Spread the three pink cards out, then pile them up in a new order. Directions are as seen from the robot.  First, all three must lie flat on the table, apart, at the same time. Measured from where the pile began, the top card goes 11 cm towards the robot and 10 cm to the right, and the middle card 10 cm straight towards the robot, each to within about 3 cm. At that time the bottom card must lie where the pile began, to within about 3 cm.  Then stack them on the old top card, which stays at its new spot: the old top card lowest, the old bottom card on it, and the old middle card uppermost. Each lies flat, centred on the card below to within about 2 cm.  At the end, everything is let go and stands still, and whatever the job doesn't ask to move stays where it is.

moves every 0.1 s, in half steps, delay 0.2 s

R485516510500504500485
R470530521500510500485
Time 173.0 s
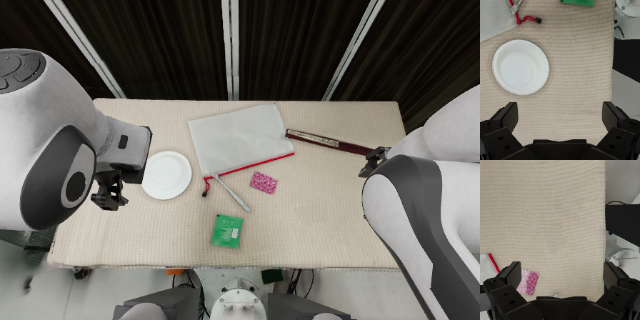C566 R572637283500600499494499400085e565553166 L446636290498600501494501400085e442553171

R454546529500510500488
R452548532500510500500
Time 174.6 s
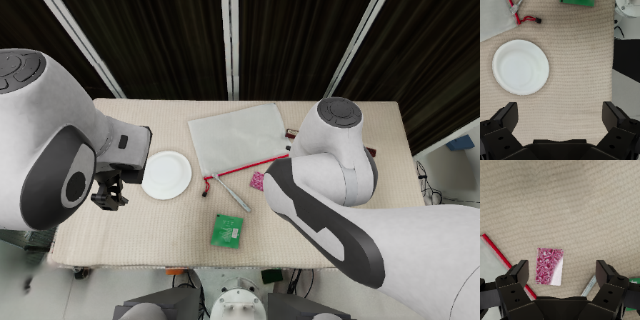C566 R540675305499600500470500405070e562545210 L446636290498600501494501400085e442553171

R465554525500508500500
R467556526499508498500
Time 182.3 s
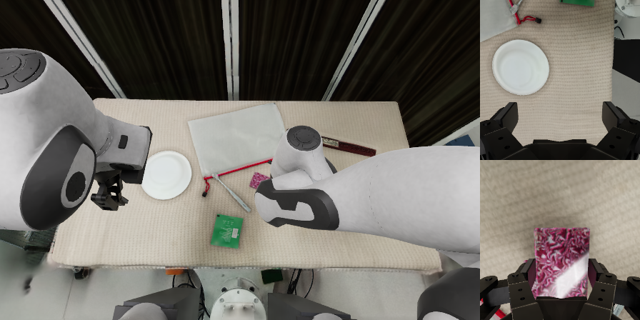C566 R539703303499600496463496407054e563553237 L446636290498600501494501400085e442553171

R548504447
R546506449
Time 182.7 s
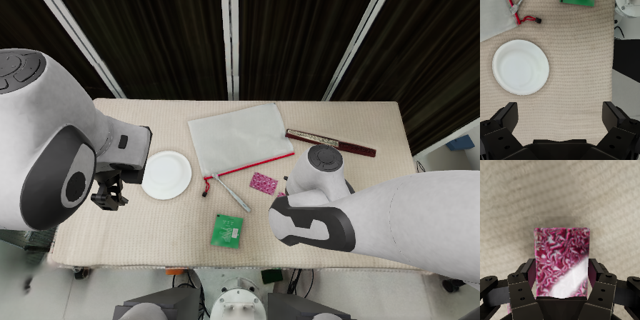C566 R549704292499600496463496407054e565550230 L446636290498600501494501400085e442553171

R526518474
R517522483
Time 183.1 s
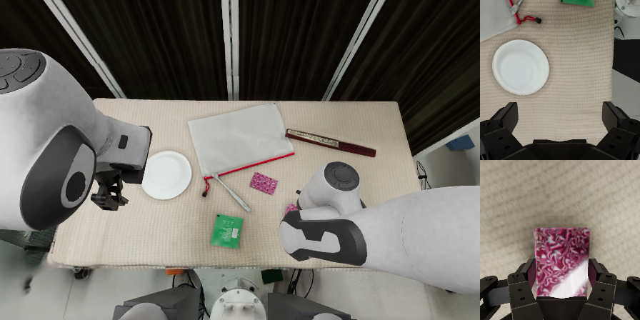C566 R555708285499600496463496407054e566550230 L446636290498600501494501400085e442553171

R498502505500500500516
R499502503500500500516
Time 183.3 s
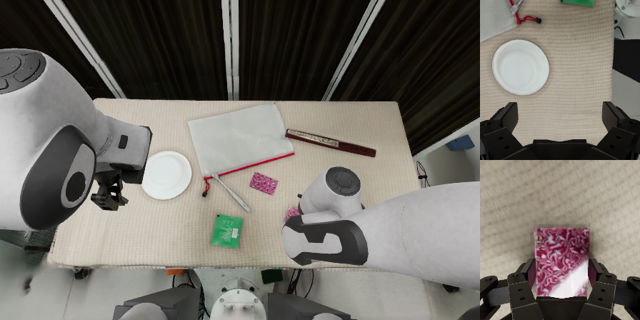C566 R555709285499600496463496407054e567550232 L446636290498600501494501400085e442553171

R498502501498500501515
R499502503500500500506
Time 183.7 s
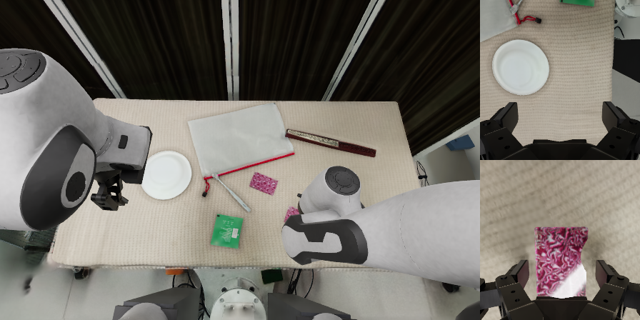C566 R555709285499600496463496407070e567550232 L446636290498600501494501400085e442553171

R465464536
R454474546
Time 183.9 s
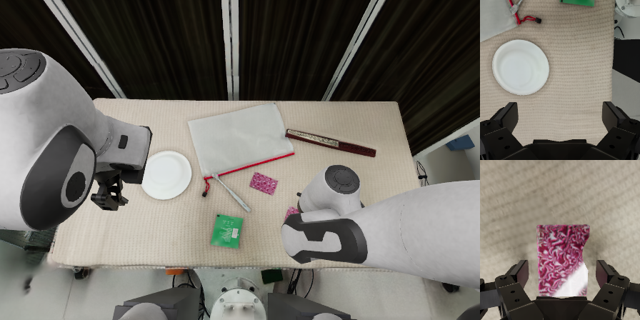C566 R554707287499600497463496407070e566550230 L446636290498600501494501400085e442553171

R457488543
R459494542500500500500
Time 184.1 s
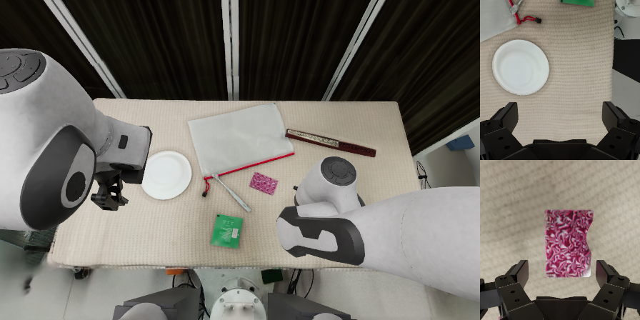C566 R549703291499600497464497407070e565549229 L446636290498600501494501400085e442553171

R458494547
R450496552
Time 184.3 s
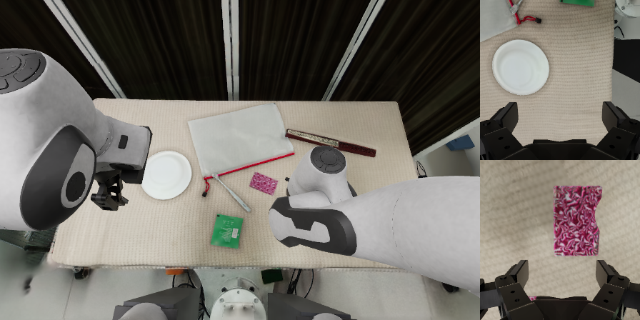C566 R545702295499600497464496407070e564550231 L446636290498600501494501400085e442553171

R451498550
R461500543501500497500
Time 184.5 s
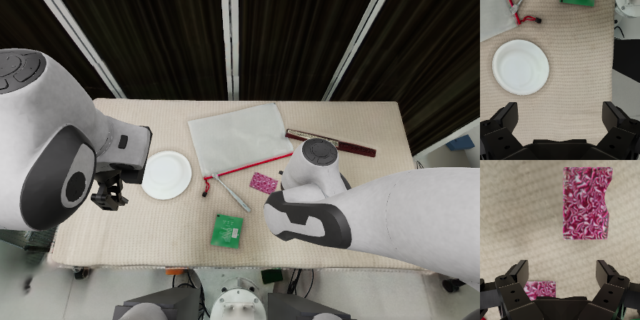C566 R540702301499600497464497407070e563551233 L446636290498600501494501400085e442553171

R469500536
R474500527
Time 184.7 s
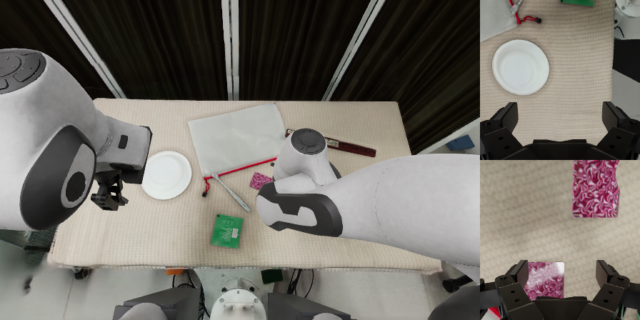C566 R535701306499600497464497407070e563553236 L446636290498600501494501400085e442553171

R484500519
R488500518
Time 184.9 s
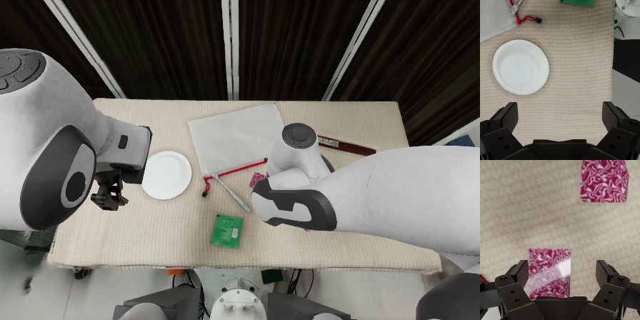C566 R532701308499600498464498407070e562554238 L446636290498600501494501400085e442553171

R488502513
R486502514
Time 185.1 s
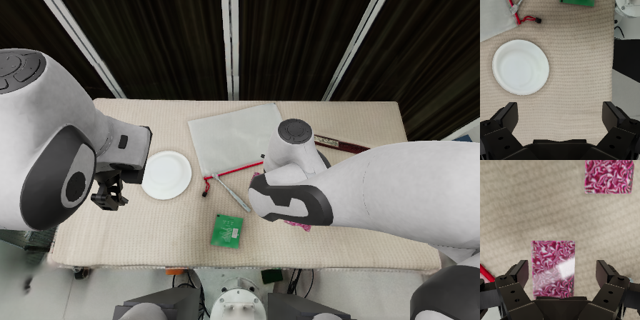C566 R531701310499600498464498407070e562554240 L446636290498600501494501400085e442553171

R490500513
R492500512
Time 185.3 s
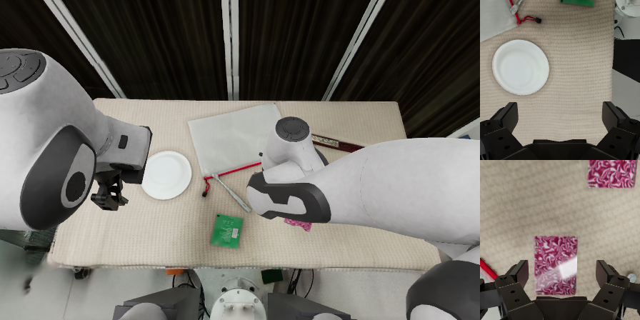C566 R530701311499600498464498407070e561555240 L446636290498600501494501400085e442553171

R492500512
R490502513
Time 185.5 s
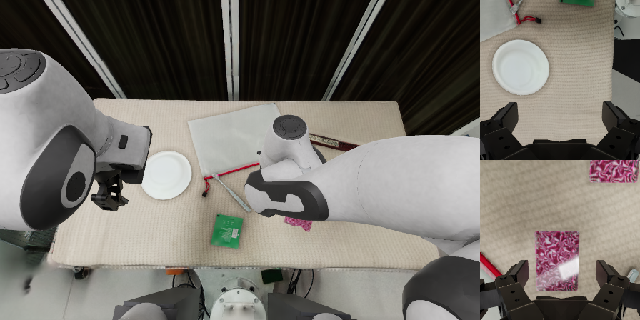C566 R529701312499600498464498407070e561555241 L446636290498600501494501400085e442553171

R493502509
R498500505
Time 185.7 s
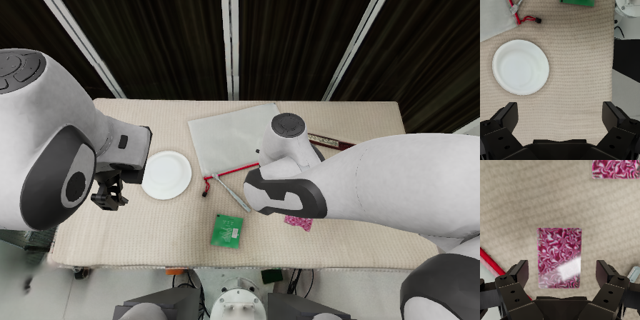C566 R528701313499600498464498407070e561555242 L446636290498600501494501400085e442553171

hold
hold
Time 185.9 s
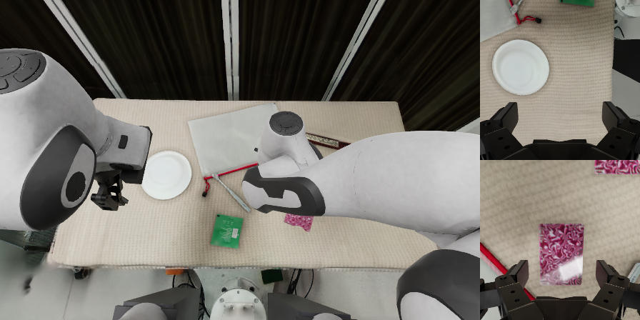C566 R528701314499600498464497407070e561556242 L446636290498600501494501400085e442553171

hold
R498520501
R498540501
R496548501
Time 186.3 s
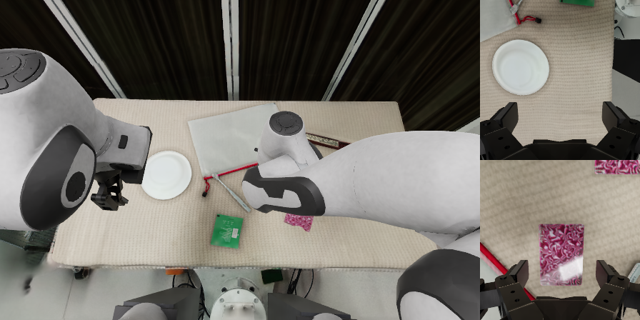C566 R528702314500600497464498407070e560557244 L446636290498600501494501400085e442553171

R499540503
R500518504
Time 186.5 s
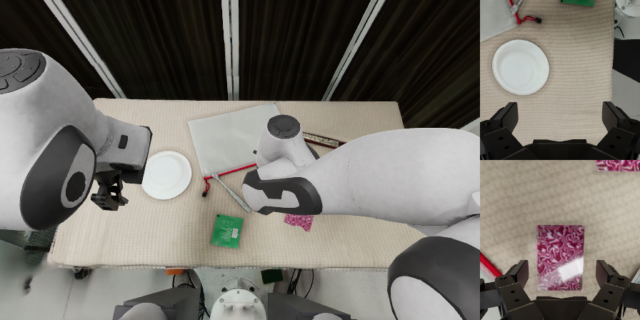C566 R527708313500600497464497407070e560559247 L446636290498600501494501400085e442553171

R499508503
R498504501
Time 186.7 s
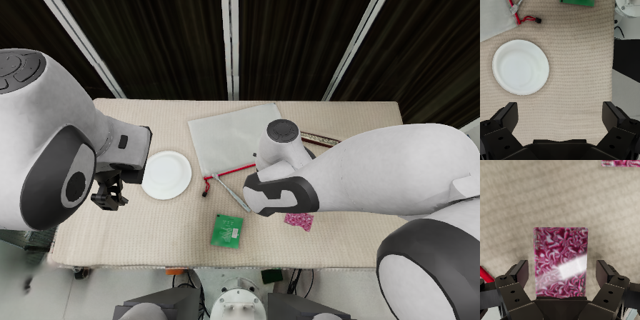C566 R527710314500600497464497407070e560560249 L446636290498600501494501400085e442553171

R501504502
R500504500501500502481
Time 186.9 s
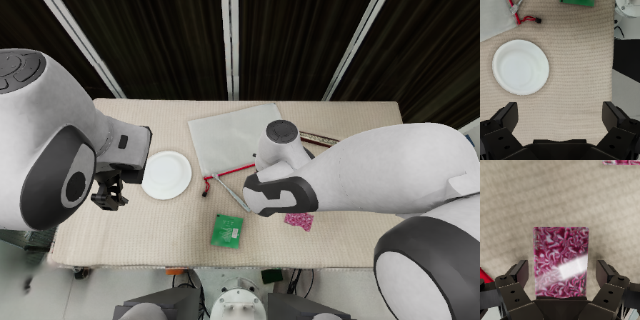C566 R527710314500600497464497407070e560560249 L446636290498600501494501400085e442553171

R500502500501500502481
R500500500501500502484
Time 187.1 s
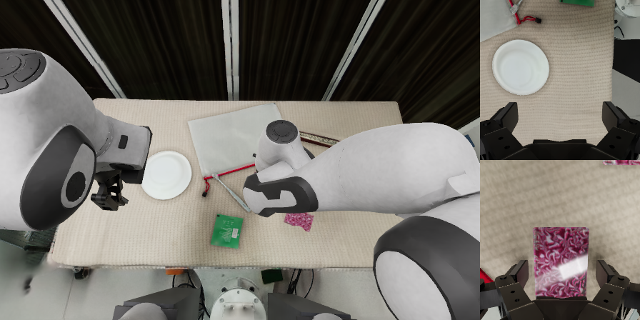C566 R527710314500600497464498407067e560560249 L446636290498600501494501400085e442553171

R499498498500500500493
R497498497
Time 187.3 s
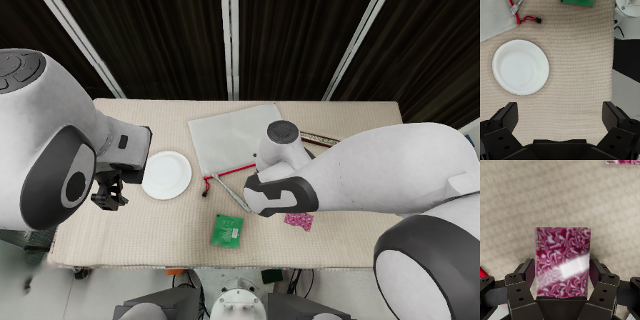C566 R528710314499600498464498407054e560560249 L446636290498600501494501400085e442553171

R499496496
R499490498
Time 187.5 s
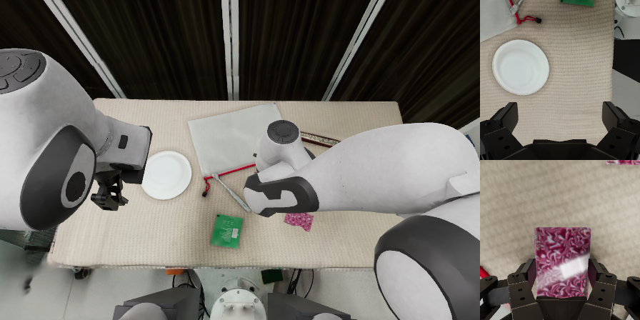C566 R527710314499600498464498407054e560560249 L446636290498600501494501400085e442553171

R500484500
R500468500
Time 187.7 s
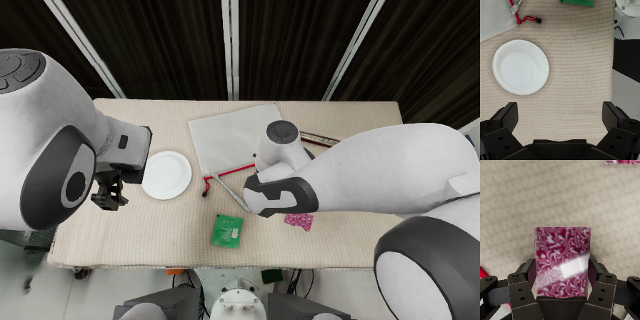C566 R527710314500600498464498407054e560560248 L446636290498600501494501400085e442553171

R500458500
R502468499
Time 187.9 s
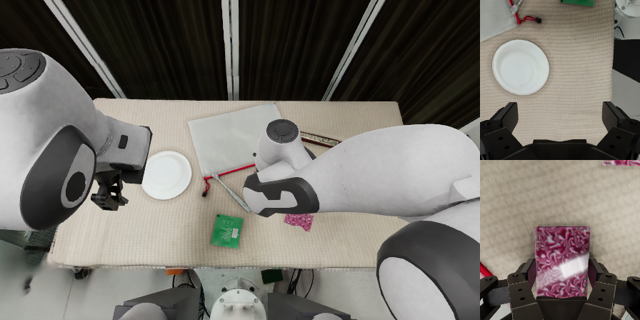C566 R527707314500600498464498407054e560558246 L446636290498600501494501400085e442553171

R499490498
R499506498
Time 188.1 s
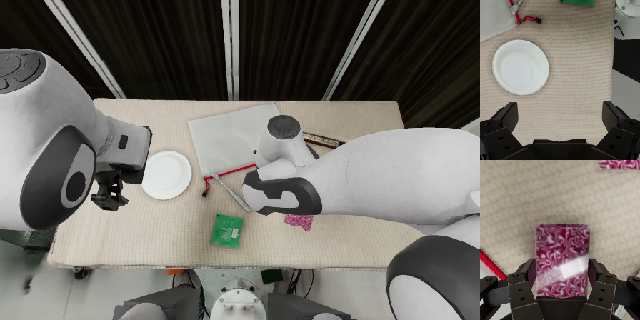C566 R527703314500600498464498407054e560557244 L446636290498600501494501400085e442553171

hold
R501498504
